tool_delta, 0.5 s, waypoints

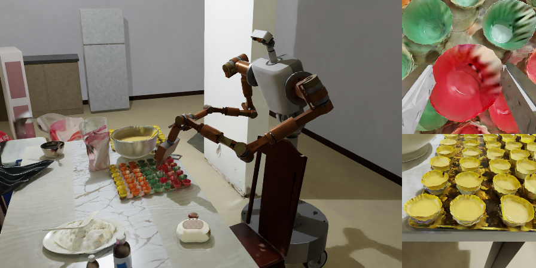R -187 772 2211, -88 36 -31, -34 -2 94, 84. L -213 786 1692, -40 90 17, 38 -1 93, 38. Camera 857, 0 34 94, 100 0 0

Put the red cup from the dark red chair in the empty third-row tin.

R499502500500500500499 L498501530501500500497
